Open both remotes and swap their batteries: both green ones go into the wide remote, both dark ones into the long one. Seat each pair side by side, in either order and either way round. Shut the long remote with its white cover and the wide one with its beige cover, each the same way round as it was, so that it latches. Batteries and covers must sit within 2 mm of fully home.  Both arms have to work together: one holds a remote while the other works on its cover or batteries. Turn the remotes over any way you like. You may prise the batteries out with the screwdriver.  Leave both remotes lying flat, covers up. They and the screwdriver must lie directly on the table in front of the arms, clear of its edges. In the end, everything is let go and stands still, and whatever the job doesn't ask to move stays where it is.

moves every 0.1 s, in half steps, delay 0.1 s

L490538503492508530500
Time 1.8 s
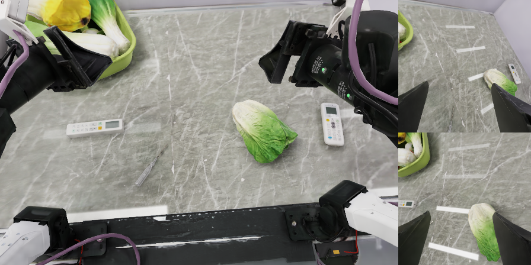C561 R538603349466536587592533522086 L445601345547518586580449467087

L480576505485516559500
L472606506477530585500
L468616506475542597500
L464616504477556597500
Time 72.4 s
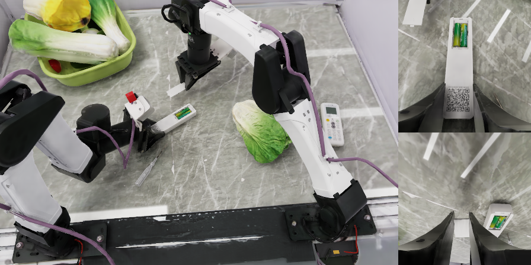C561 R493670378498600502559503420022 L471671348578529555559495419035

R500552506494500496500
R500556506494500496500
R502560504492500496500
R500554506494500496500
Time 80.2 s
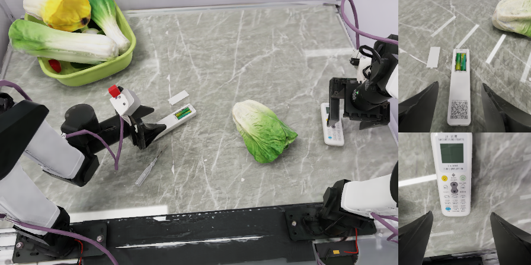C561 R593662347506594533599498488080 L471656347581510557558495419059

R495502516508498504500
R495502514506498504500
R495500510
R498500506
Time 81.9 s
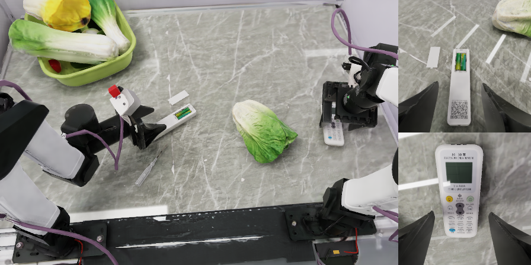C561 R591671351502593535599502489076 L471656347581510557558495419059

R499518510
R498516508
R498510506
R498506504
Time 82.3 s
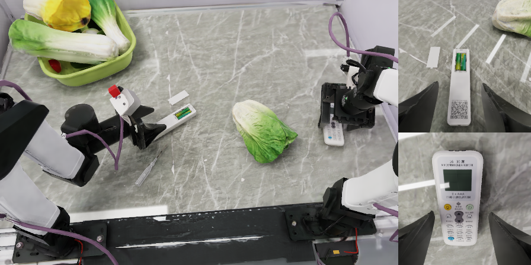C561 R592673352502593536599502488076 L471656347581510557558495419059

R498502502
R498502502
R496502500
R496502500
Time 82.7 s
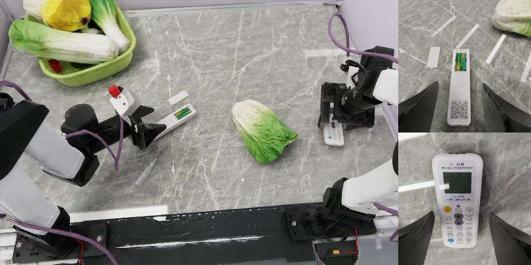C561 R592673353503593536599502488076 L471656347581510557558495419059

hold
hold
hold
hold
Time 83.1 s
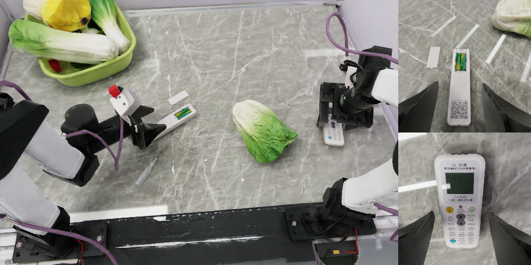C561 R591673353503593536599501488076 L471656347581510557558495419059

hold
hold
R500502500500500500460
R500502500500500500460
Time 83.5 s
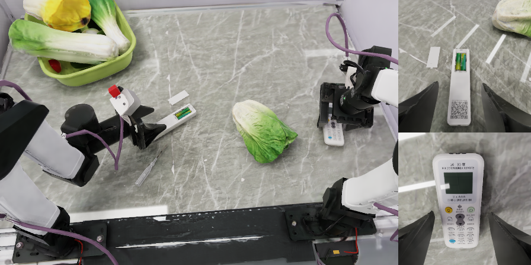C561 R591674353504593536599501487071 L471656347581510557558495419059

R500500500500500500470
R500500500500500500487
R500500500500500500487
R500500500500500500487
R500480500508500496490 L510490509486500491500
R500458500516500495490 L521482515473500482500
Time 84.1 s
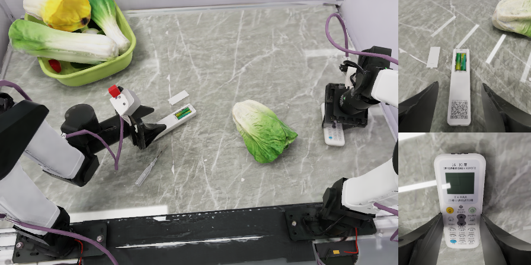C561 R591674353504593536599501487049 L471656347581510557558495419059

R500438498524500493490 L531472524461500474500
R500418502533500492490 L538460532456500467500
R494396508510494499490 L540462528450500465500
R487386509486488505490 L541466522446502465500
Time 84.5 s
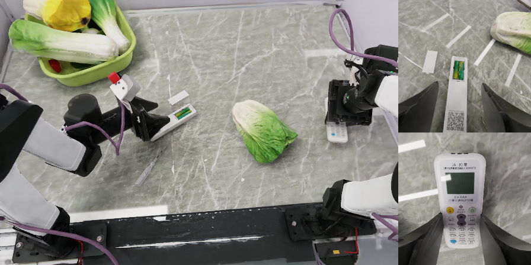C561 R591666353507589546599499487049 L473653351581511558558477422059

R459402524494462506490 L543466518446504465527
R434424538516436503490 L545464517446504465527
R408456527534414500490 L547462517446506465520
R400462534546404497490 L549466517444506465500
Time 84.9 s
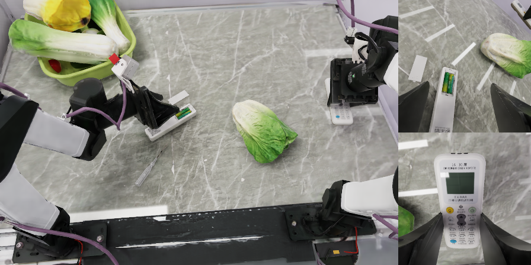C561 R586653358499588547600499502049 L477649356582511557554451432085

R403454553562402493490 L549468517442506465500
R404446569573400492490 L549472517442506467500
R404440577581400491490 L549478515440506467500
R403436581585402489490 L549478515440506469500
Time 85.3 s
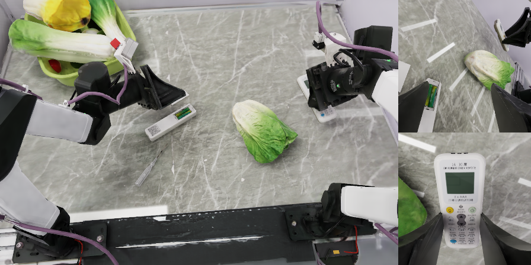C561 R571652363477578558590494544049 L482644361583511555545428446085

R401432581591404485490 L549476515440506469500
R401426579595404483490 L549474515440506469500
R400420576599406484490 L551472515440506469500
R400420576601408484490 L551474515440506469500
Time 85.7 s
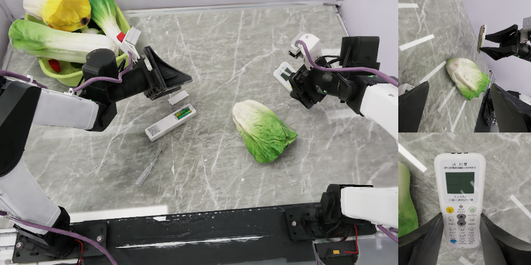C561 R556648370454559566564471571049 L487641364584512552533411467085

R400424572605410484490 L551474515440506471500
R400424567607412482490 L549472517442506471500
R403418559609418484490 L549472517442504471500
R405412555611422486490 L549470517442504471500
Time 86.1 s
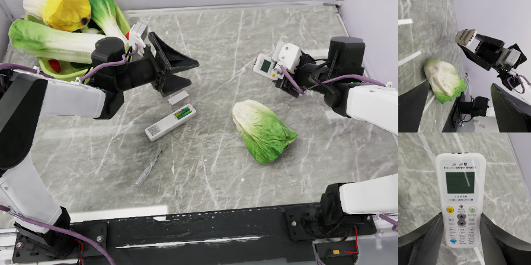C561 R542644378432539562532440574049 L492637368586513550520402492085

R409412549609426488490 L551472517439504473500
R413414543609428488490 L551472517439504473500
R436414532587446493490 L557478519447506477500
R457408524568464496490 L561486519455506479500
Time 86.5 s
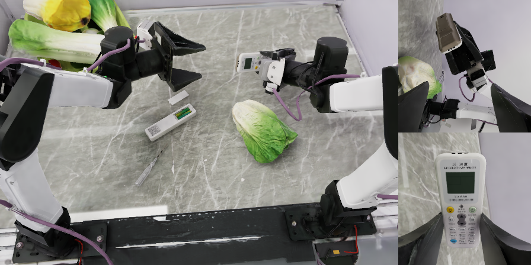C561 R530643382416523548508416554049 L497633372587514547507402517085

R475414511550478499490 L571498522469506486500
R484430507536484500490 L575506522480506493500
R488440505528488502490 L559506515490504497500
R490446505524490501490 L537504510
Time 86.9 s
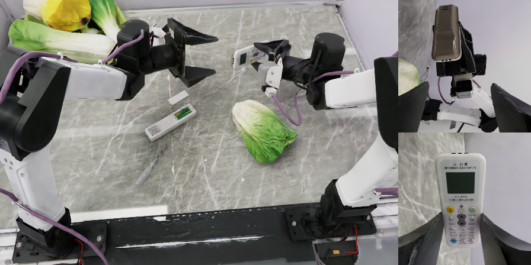C561 R527638383412516544503408540049 L506633375589516543501405531085

R494454506520492501490 L520500505
R496468504512496501490 L514498505
R498480500506498500490 L514498505
R502490500 L514496505
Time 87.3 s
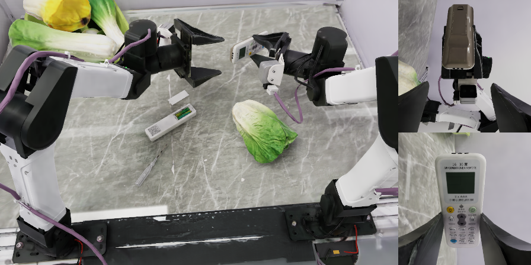C561 R526633383410512541502405531049 L508634375589516543502406533085

R502496500 L512498505
L508500502
R504506502 L506502498
R502506502 L504502496
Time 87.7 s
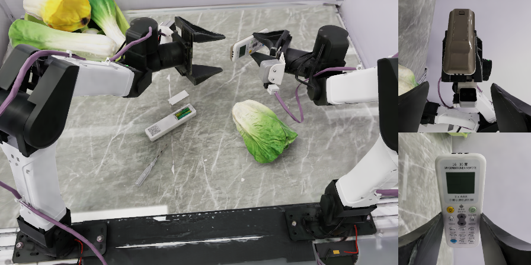C561 R525631383409511541502405530049 L509633376589516543501406533085

R502506502
R502506500
R502506500
R502506502
R502504502
R502504500
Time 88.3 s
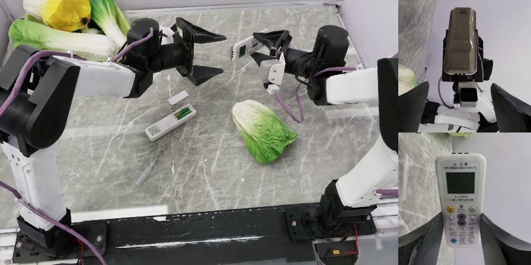C561 R525631383409511541502405530049 L509633376589516542501406533085

R502504500
hold
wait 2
L512502509500500498491
L523506513500500498491
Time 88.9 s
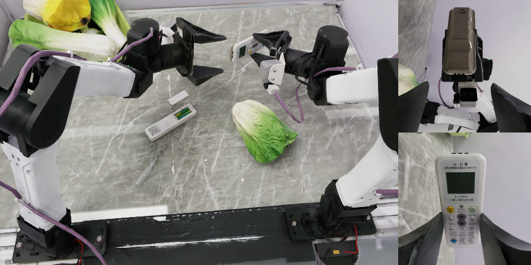C561 R526632383409512541502405531049 L510633376589516542501406533084

L531508518500502498493
L533508516
L527502514502502496500
L516498509
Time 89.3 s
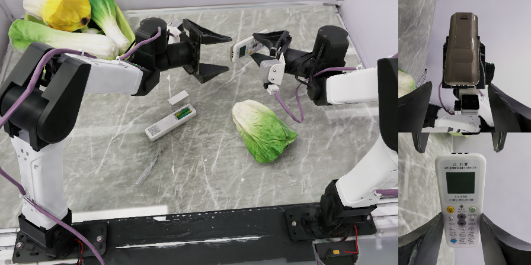C561 R526632383410512541502405531049 L514635378590516541501406533077

L514498509
L514496509
L518494509
L518496509
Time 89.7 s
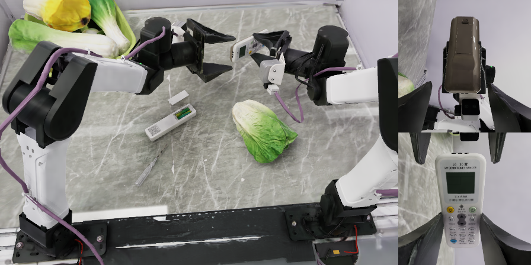C561 R526632383410512541502405531049 L516636380590516541501406534077

L516498507
L512498507
L506496504
L504496502
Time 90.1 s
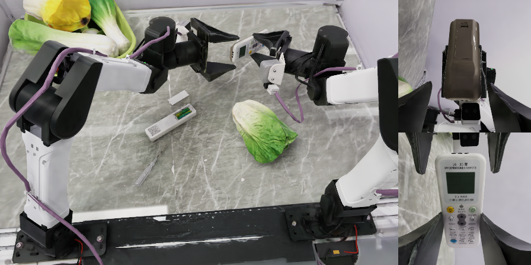C561 R526632383410512541502405531049 L518637380590515541501406534077

L502494502
L502494500
L502494500
L502494500504500498460
L502494500504500498460
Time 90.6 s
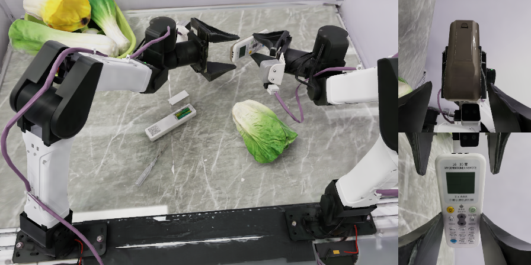C561 R526632383410512541502405531049 L518637381590515541501406534072

L502494500504500498468
L500500500502500498487
L500500500502500498487
L500500500502500500487
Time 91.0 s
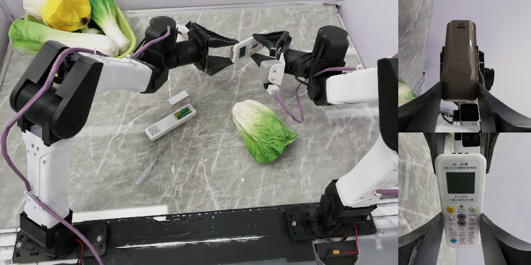C561 R526632383410512541501405531049 L518636381590514542500405533048

hold
hold
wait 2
R500498500500500502528
R500498500500500502528
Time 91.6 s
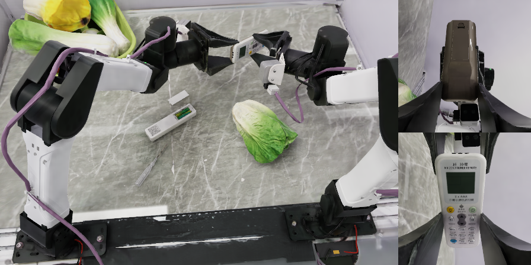C561 R526632383410512541501405531050 L518636381590514542500405532049

R500500500500500500525
R500506500
R500508498
R500508498
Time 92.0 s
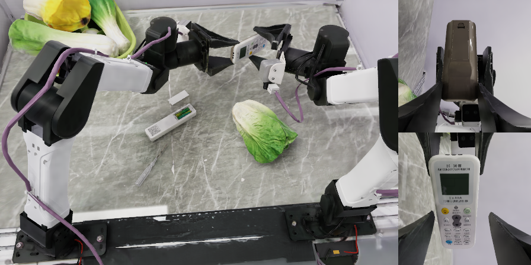C561 R526631383410511541502405530076 L519636381590514542500405532049

R500508498
R525506487
R549502477
R566496466
R568492458
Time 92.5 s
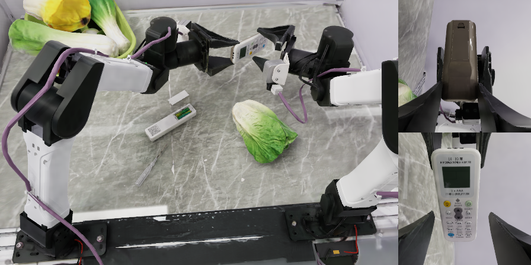C561 R530631382410511543502405531076 L519636381590514542500405532049

R525490447468502502500
R485490439436508506500
R454488431408518505500 L496512502525510515490
R442488435392528502500 L492524504552520531490
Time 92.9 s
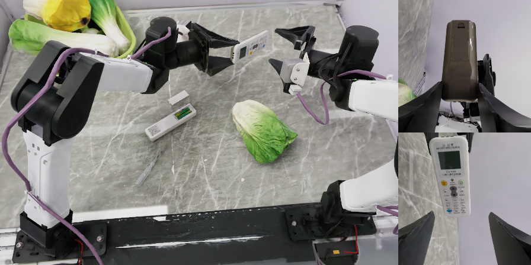C561 R535625376412515545504408539076 L519636381590514542500405531049

R445496441382540495500 L490536505574530542490
R451512439375550487500 L485542511587538549490
R456524431373560477474 L479554515591540549490
R460520424378568469474 L475564513593542549490
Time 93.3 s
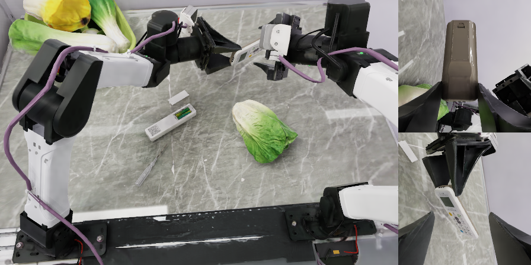C561 R523616370418536544510433573073 L519638382592516536518402497049

R466518424390574460480 L475566509593546547490
R472522426401576452500 L476566505596548545490
R497532446428562458500 L476562507598550540490
R518536467454546469500 L473560509598552536490
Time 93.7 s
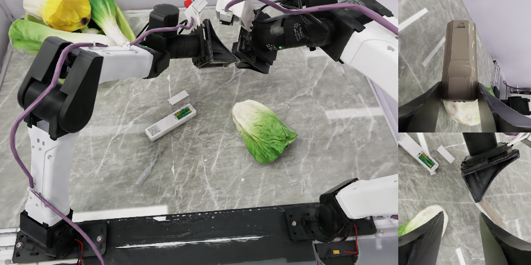C561 R512614361436566539523469592050 L517644384594522526532420449049

R533536484473530480500 L473558511598554532490
R524522497485520489500 L471558510598554530490
R508510504492510494500 L474558507599556524490
R502506508496506498500 L474558507597556519490
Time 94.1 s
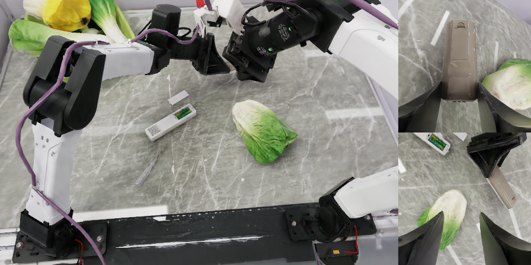C561 R515619357449578536534480592050 L515651385595527515524465409049

R497502510 L480564505569544512490
R495498510 L484568503542530506490
R496496508 L486570499518518503490
R496494506 L488570497506510500490
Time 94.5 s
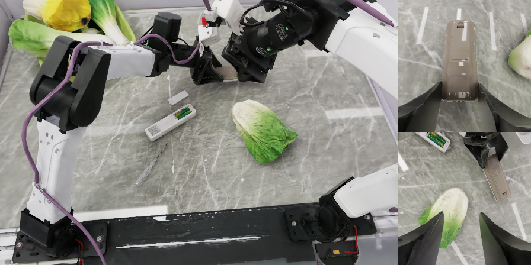C561 R516620358450579535535481592050 L514659385595529508510493401049

R498496502 L488556495500508498490
R498498502 L488544493498506498490
L488536491494504498490
L488532491494504498490
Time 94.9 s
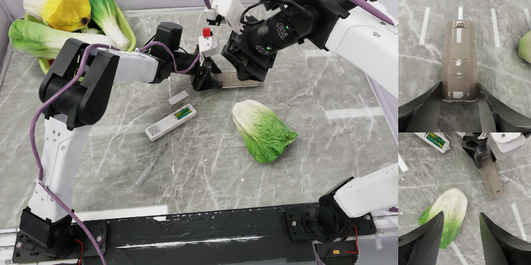C561 R516619358450579536535481592050 L514666386595529507508498400049

L488534491492504498490
L487540489490504499490
L487536487490504499490
L487528487490504499490
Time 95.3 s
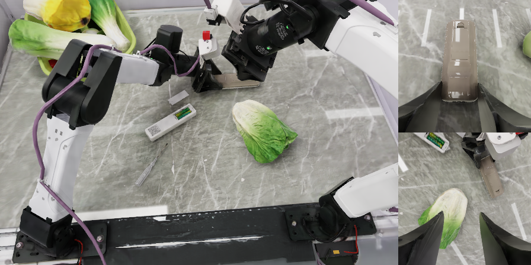C561 R516619358450579536535481592050 L515668386596528507508499400049

L487520487490504499490
L487518489490504499490
L487518489490504499490
L487518489490504499490
